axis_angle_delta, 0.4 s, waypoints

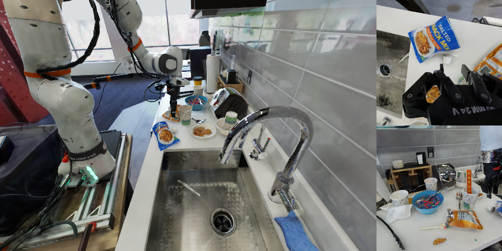R 361 251 283, -15 -18 -97, 2 98 -19, 46. Camera 301 -528 715, 15 82 -55, 98 -21 -4

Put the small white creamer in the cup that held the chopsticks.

position: -0.2 -1.0 -4.4; rotation: 0.60 0.74 0.30 9.6; gripper: 4.6
